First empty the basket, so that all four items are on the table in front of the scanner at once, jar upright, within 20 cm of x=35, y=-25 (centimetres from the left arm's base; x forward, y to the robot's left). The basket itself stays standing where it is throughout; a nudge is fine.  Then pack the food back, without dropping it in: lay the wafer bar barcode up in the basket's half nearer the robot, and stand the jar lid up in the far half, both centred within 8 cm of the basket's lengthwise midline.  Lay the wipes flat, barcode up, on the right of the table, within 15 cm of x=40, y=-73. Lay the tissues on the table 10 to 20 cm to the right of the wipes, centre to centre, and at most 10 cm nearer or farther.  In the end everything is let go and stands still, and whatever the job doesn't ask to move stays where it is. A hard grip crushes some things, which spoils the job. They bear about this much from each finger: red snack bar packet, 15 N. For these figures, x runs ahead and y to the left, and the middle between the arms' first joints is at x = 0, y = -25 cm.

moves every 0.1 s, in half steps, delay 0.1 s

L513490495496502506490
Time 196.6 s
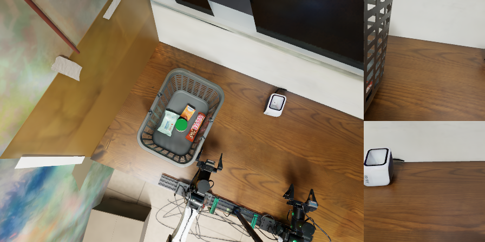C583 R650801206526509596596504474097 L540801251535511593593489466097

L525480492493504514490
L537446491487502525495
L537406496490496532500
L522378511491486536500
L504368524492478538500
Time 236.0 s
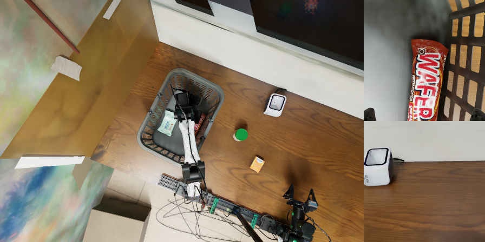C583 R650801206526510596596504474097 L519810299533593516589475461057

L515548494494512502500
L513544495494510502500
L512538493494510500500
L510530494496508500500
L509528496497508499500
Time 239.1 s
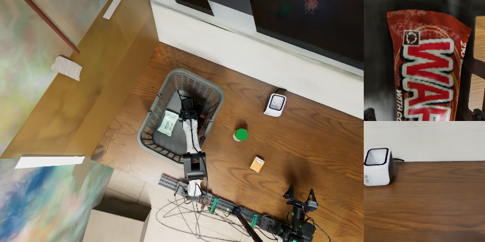C583 R650801206526510596596504474097 L524836292532595506586474456057

L505504496506496498500
L505504496
L505506496
L505504496
L504504494
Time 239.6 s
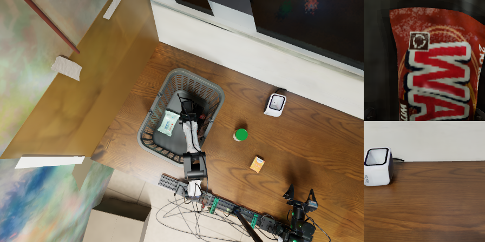C583 R650801206526510596596504474097 L524838292532594509586475455057

L504504494
L498506494500498506500
L493506499505498513500
L487508501508498520495
L480510499509498527495
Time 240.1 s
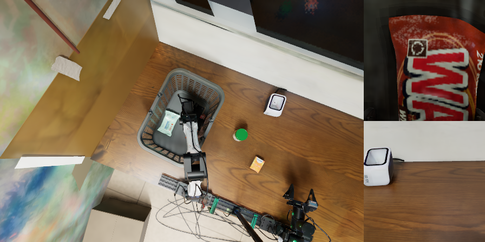C583 R650801206526510596596504474097 L524839293530595513586479454054

L479508496505496524495
L477508497504496524495
L475508497504494524495
L476506495502494521495
L478506494500494515495
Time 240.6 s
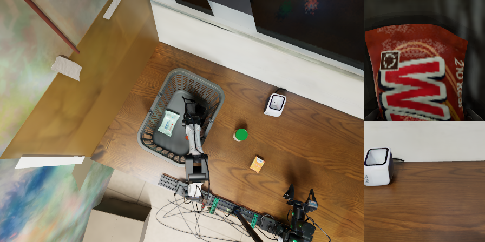C583 R650801206526510596596504474097 L524840294522596517587489452045

L480504493498494512495
L482504492500494511495
L484504492499494509495
L484504492497494510495
L485502491497494508500
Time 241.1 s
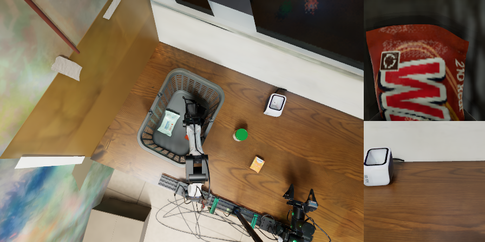C583 R650801206526510596596504474097 L523840294520596518588491452039

L485502491497496508500
L487502490497496508500
L488502492499498507500
L490502496
L494502496
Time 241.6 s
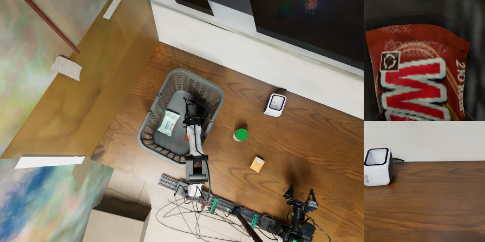C583 R650801206526510596596504474097 L522840294517597518589493454038

L497502497
L497502497
L495478498
L495456498
L483420511502500495500
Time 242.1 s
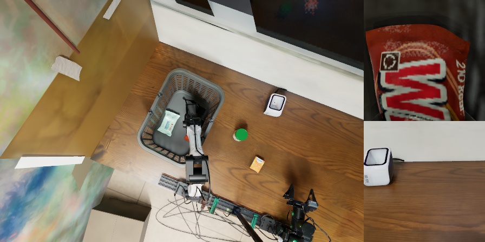C583 R650801206526510596596504474097 L521840291515598514589493455038

L478384537512500487500
L468364563523498477500
L461364572528498469500
L478396557527502471500
L499432546523506477500
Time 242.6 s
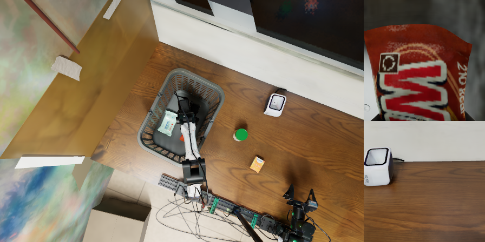C583 R650801206526510596596504474097 L512824294519597514591488460038

L517456530517508482500
L518460527515508485500
L514460529516506487500
L514462529516506487500
L511468521513504488500
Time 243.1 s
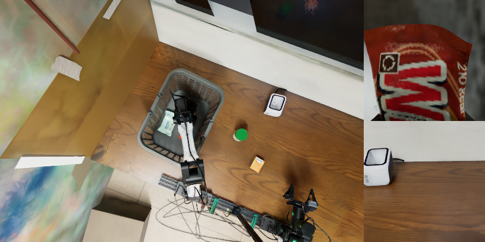C583 R650801206526510596596504474097 L513822296523596516589486457038

L507478512510502492500
L503486507505500496500
L502490504
L500492504
L498494501
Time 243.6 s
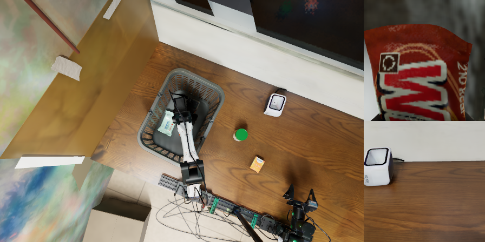C583 R650801206526510596596504474097 L514820297527594519588484456038

L498496501
L498496501
L498496501
L498496501
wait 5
R497498503500498504469 L501476497502500499500
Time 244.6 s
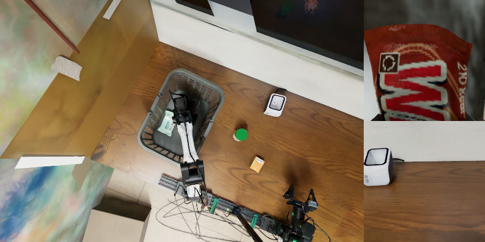C583 R650801206526510596596503474097 L514819298527594519588484456038

R493494505499496509469 L504450498504500498500
R492490508499494513485 L506424498510500498500
R489480509502492516500 L507412501514502497500
R485468511505490517500 L512410497511502495500
R488468507506492515500 L511442500507502495500
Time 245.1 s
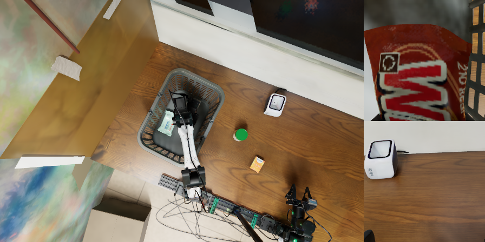C583 R648802207522515596597509477066 L515804297527593524588486455038

R488468507506492515500 L513444499508500492500
R489466509505490517500 L516442496505500491500
R487464512507490521500 L517424495510500492500
R489468509505492517500 L514436498510500494500
R487468510505490517500 L520436496511500491500
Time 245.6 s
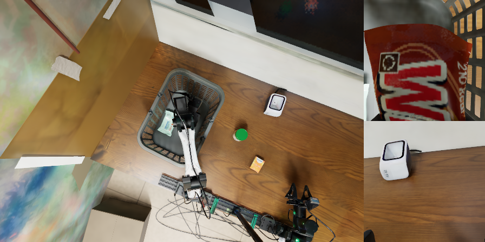C583 R646800209515517597596519482066 L516790297528591531588488454038

R487466510506490519500 L525436492509502490500
R486466512505490522500 L529428490510502487500
R489468509505492517500 L524442495509502490500
R489468511505492517500 L532442493510500487500
R489466511505490517500 L540440488508500484500
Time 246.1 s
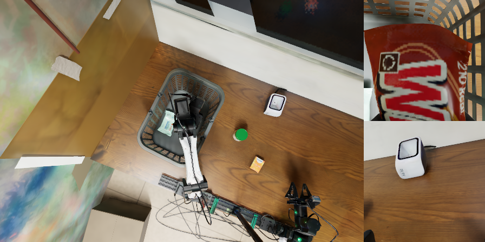C583 R644798211508519598595529486066 L518776295531587538588489454038

R488464513504490520500 L548432485508500482500
R489466511504492516500 L541446490507502484500
R487466512505490517500 L553448487508502482500
R488464513504490520500 L566454481503504477500
R486464514505490522500 L573452477503504475500
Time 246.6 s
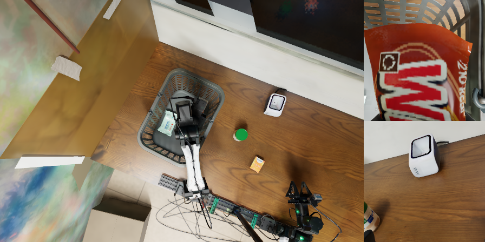C583 R642796213501520598591539491066 L523764292537582545588485455038

R483460518504488524500 L579454476503502471500
R482458518503486529500 L584460472500502468500
R481456521502484532500 L592474471494502464500
R481456521503482533500 L596494469487504462500
R479456522501482534500 L597510473481504460500
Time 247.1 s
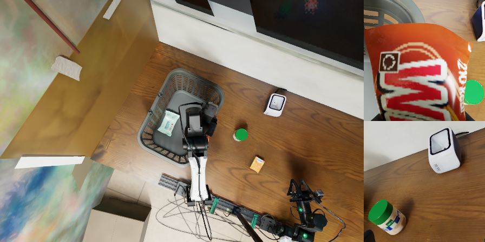C583 R639792217490521597584554497066 L537752287550571550584474453038

R478458520501480534500 L596516471477504460500
R478456520501480534500 L595520467474506459500
R478456520501482534500 L596520465472506459500
R478456520499482535500 L598524464472508459500
R478456520499480535500 L597526462470508458500
